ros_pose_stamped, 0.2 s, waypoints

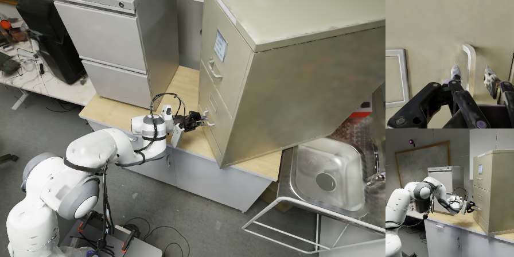R 767 -278 223, 63 -73 -26, -16 20 -97, 40. Camera 149 -455 1115, 52 21 -83, 40 -92 2
pose: {position: {x: 0.7666, y: -0.2783, z: 0.2226}, orientation: {x: -0.273, y: 0.745, z: -0.571, w: 0.212}}
gripper: {position: 0.0400}

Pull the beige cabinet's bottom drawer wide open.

pose: {position: {x: 0.7779, y: -0.2818, z: 0.2214}, orientation: {x: -0.275, y: 0.743, z: -0.572, w: 0.213}}
gripper: {position: 0.0362}
